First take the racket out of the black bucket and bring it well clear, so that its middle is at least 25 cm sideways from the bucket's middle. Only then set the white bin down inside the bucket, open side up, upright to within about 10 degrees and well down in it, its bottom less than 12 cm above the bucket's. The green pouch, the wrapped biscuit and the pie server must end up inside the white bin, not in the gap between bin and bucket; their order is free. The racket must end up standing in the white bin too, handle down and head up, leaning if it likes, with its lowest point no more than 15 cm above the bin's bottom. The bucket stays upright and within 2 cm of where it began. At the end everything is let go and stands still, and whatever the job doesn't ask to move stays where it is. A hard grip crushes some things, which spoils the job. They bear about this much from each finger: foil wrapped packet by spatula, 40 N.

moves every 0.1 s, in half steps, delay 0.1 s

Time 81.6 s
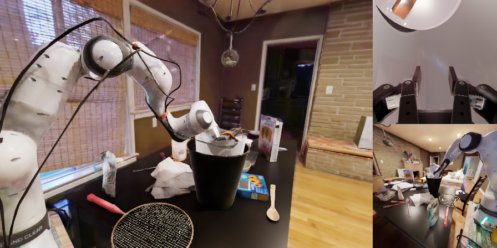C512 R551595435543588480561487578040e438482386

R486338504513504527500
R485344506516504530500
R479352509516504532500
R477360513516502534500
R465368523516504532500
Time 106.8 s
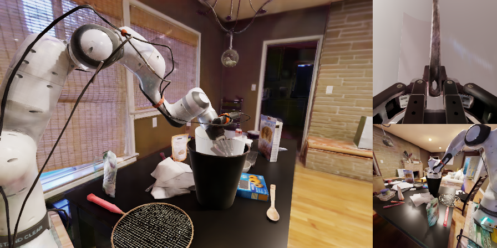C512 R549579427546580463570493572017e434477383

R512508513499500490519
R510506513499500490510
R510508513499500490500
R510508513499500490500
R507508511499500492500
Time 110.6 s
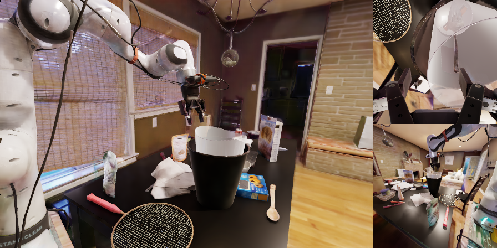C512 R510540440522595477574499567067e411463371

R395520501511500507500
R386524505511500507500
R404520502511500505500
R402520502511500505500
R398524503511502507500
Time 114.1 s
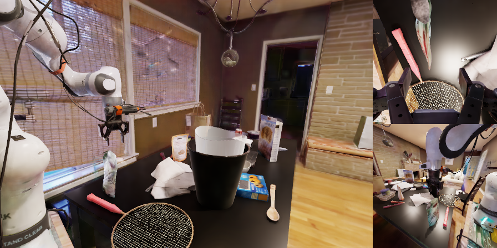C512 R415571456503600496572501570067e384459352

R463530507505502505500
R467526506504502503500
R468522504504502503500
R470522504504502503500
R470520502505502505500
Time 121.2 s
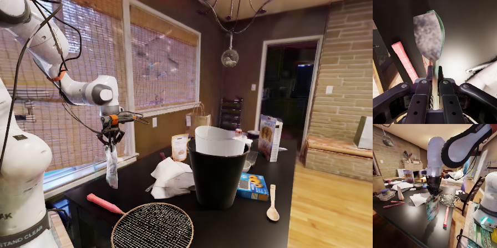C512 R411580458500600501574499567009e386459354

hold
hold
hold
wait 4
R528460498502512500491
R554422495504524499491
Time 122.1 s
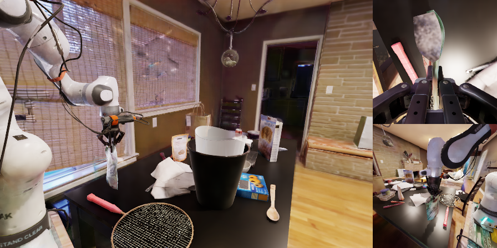C512 R411580458500600501574500567009e386459354

R585390489506540499491
R606372478504550499491
R613370471504554499491
R615378467504556499491
R613388467504556499491
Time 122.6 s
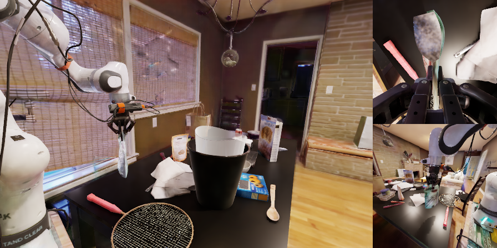C512 R426563458500600506588497548009e385459349

R613396467502558500491
R615400467502558500491
R617400469500558500491
R619398469500558500491
R621396466498558500491
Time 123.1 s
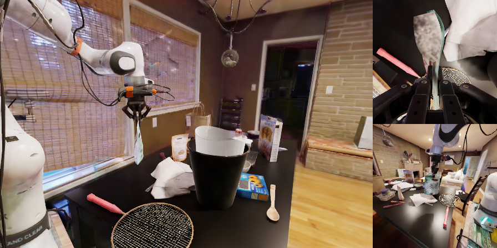C512 R446545455501599512599497516009e384459346

R621394468498558502491
R623392470498558502491
R623392472498558502491
R626392474496558502491
R628394474496558502491
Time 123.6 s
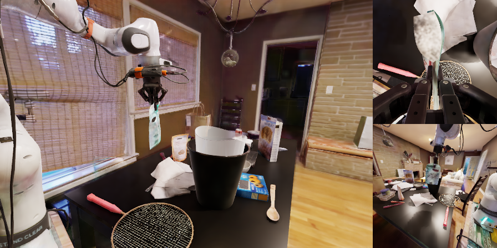C512 R466525451504598517598499482009e386459348

R630398475496558502491
R634408477494558501491
R638416476494558501491
R632434479492554499491
R624448480490552499491
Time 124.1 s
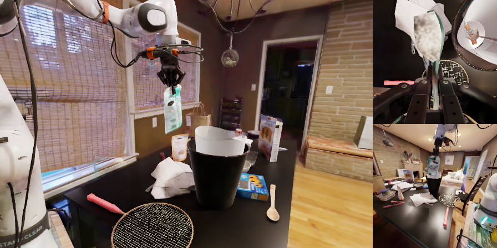C512 R488507449509598519587502452009e394459355

R609462482490546497491
R607470482490544497491
R608474480489544495491
R602476477489542495491
R606488476487542496491
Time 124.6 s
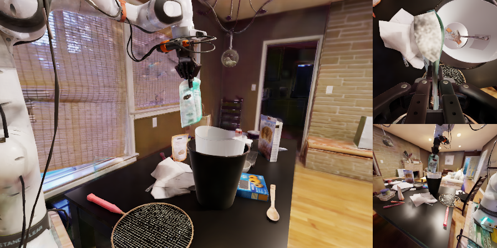C512 R506501448515598516573500431009e405460363

R608498476488544498491
R602504477488542498491
R584532481486532502491
R566558483484522504491
R553578485483516508491
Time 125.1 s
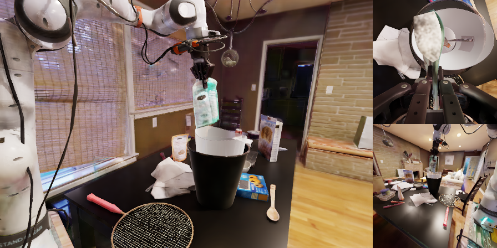C512 R521503448518598510558498419009e415464370

R538562483485512506491
R536564483485510506491
R534566482485510506491
R534574482485510506491
R532560482486508504491
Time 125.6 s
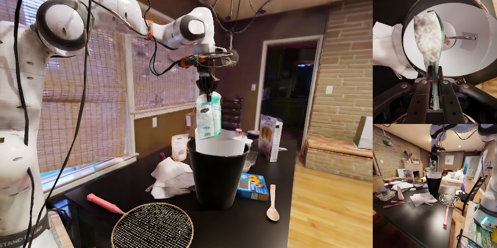C512 R525517449512599504556497418009e421467375

R532566484488508504491
R530570484490508501491
R530582484490508503491
R526566483490508501491
R522574483490506501491
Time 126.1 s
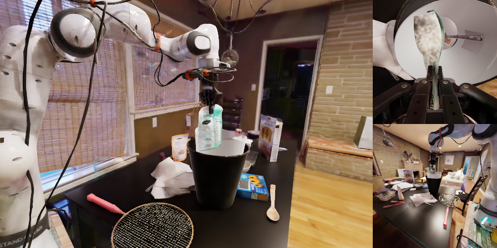C512 R528531450507600500556496417009e426471379

R518578484492506501491
R516588482492506501491
R514570480492506501491
R514574480492506501491
R514578482492506501491
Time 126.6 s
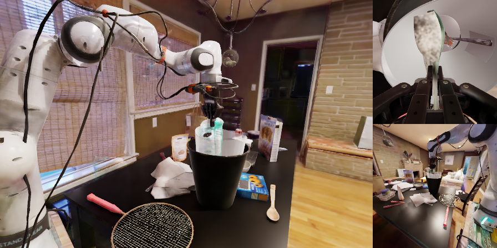C512 R529546451504600498556496418009e429474382

R512588482492506501491
R512572480492508501491
R510568481494508499491
R507560479494506499491
R505554477496506499491
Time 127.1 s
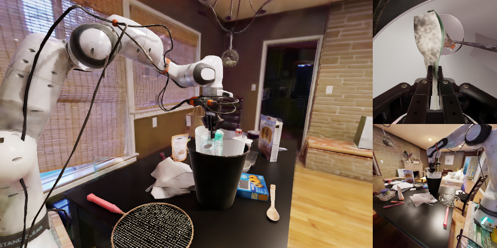C512 R531560452503600496556495417009e432476384

R505548477496506499491
R505542479496506499492
R504536481496506499492
R504530483496506497491
R504526483496506497492
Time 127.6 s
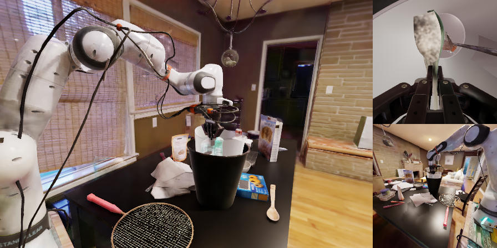C512 R531567451502600496556495417008e433478385

R504520483496506497492
R504518483496506497492
R504520483496504499492
R504520483496504499492
R504516483496504499532
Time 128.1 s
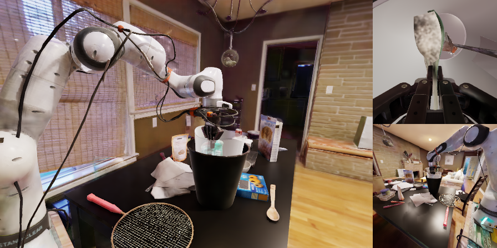C512 R531571451502600496556495417008e434478385

R504512483496504499532
R504508483496504499531
R504506483496504499522
R504506483496504497512
R504504483496504497500
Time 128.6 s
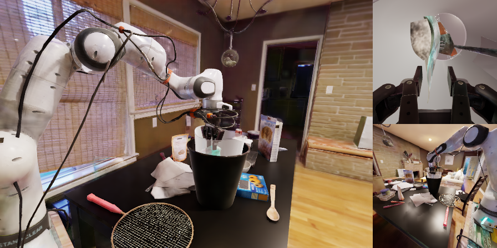C512 R531572451502600495555495417039e434478385

R502502488
R499500494
R499496496
R498496498
R498496498
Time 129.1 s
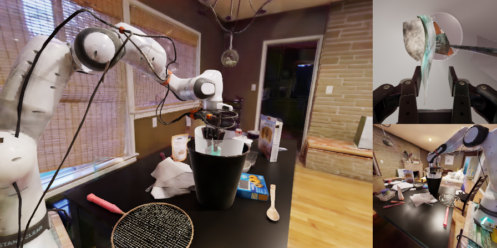C512 R531573449503600494554493416040e434478385

R498496500
R496496501
R496496501
R496498501
R498498498
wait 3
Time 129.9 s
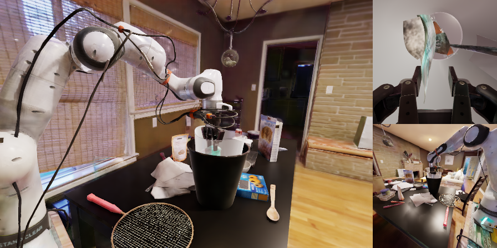C512 R531572449504600494554493416040e433477385

hold
R500454500
R500406500
R496362499
R492334497
R460342487499502508518
R433364478500506512518
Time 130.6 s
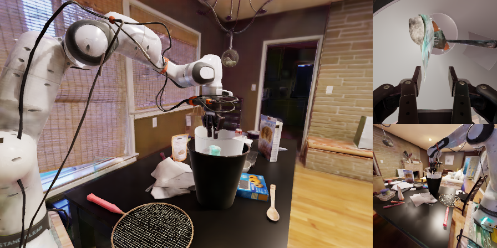C512 R530554448505600494553493416041e430474382

R414418471501512520515
R403462470503518526506
R397496471506522531500
R421512480505516526500
R421522480505516526500
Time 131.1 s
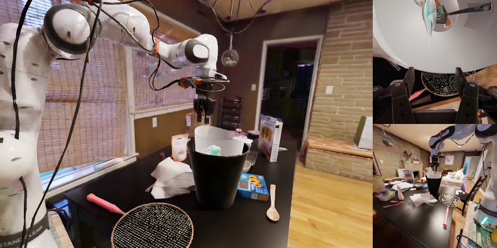C512 R517540442495600494546497411058e423468376

R415528481506518528500
R402534478506522531500
R424524486505518526500
R424528486505518526500
R422534486505520526500
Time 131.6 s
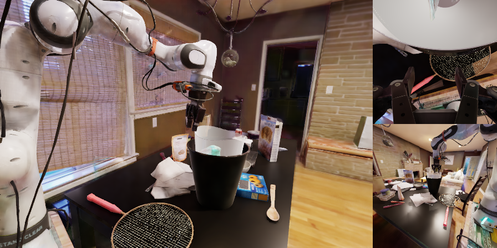C512 R505547438482598495536502407058e419466372

R413544485506522530500
R430536489505518524500
R432540489507518523500
R434544490507520523500
R430552491507522525500
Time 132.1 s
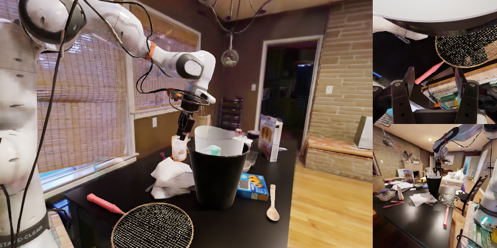C512 R492555433468595497526506404058e417464370

R447542497506520519500
R447546497506520519500
R445548499508522519500
R439554498509524521500
R452540500508520517500
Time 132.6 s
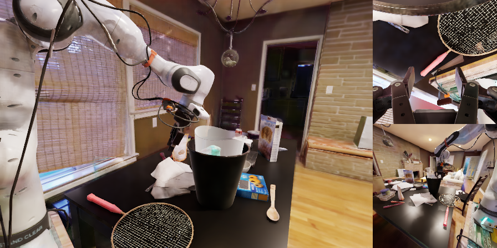C512 R481566430457590501515508401058e416464369

R451542498506520517500
R449544498506522519500
R443550499507524521500
R456540502508522517500
R456542502508522517500
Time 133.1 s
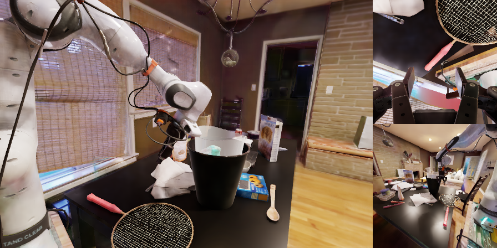C512 R471578426447585505503508400058e416464368

R452544502508524519500
R446550501507526521500
R460540503506522517500
R460544503506522517500
R460548505506524519500
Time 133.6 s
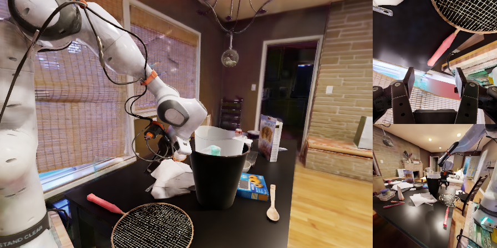C512 R460587423439578511492508401058e416464367

R454558504507526521500
R469548506506520517500
R468552504506520519500
R467554506508522519500
R460562505509524521500
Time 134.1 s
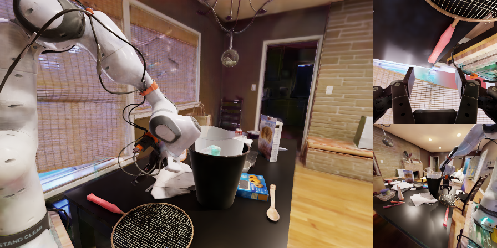C512 R449597420432571518479505402058e419465368

R472552506510520517500
R472556506508520517500
R473558508508522517500
R469562508508522519500
R477554507510520515500
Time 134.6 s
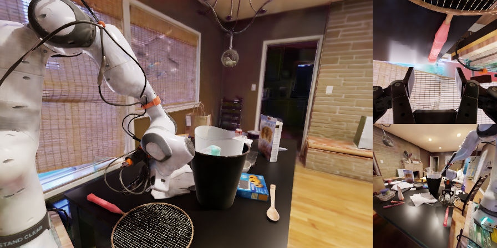C512 R439607417426562526468502405058e424467371

R483552508510518515500
R491546511509518511500
R498542514507516509500
R502538516507514507500
R504532518507512507500
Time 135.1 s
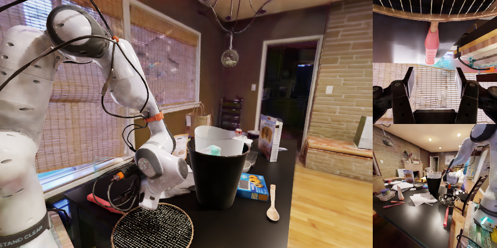C512 R431616415423555532461499408058e430472374

R508528519509512505500
R511526521508512503500
R513524521508512503500
R512522519508510503500
R512522519508510503500
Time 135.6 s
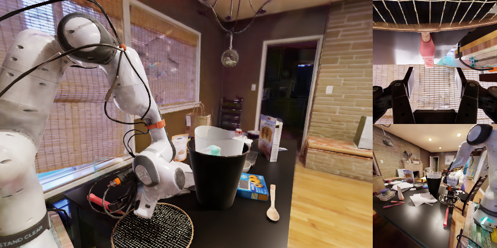C512 R428619414422552535457497410058e434474376

R517518520508510501500
R519514522508508499500
R521510524508508499500
R523508523508506497500
R523508523508506497500
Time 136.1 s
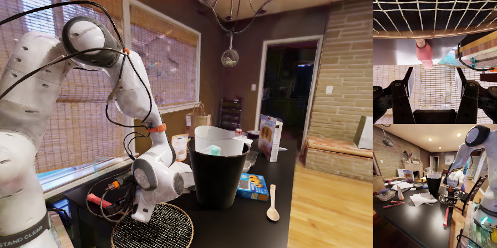C512 R426621413422550536456496410058e436476377

R523508523508506497500
R523508519506506497500
R518508514
R513506508
R508504503
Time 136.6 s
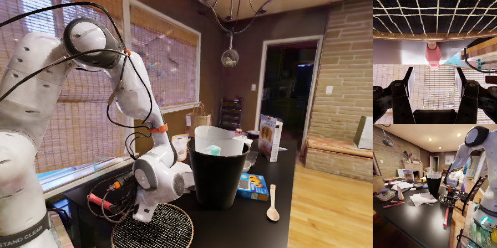C512 R429622416423550540453500412058e436476377

R504502501
hold
hold
R498496498
R498496498
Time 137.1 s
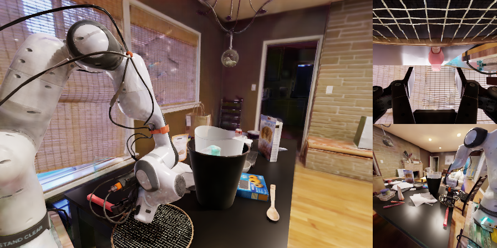C512 R430623417424550540453500412058e437477378

R498496498
R498496498
R498496498
R498496498
R498496498
R475510511
R452526522
R432540533
R435542528
R446540519496494499500
R463532513498496498500
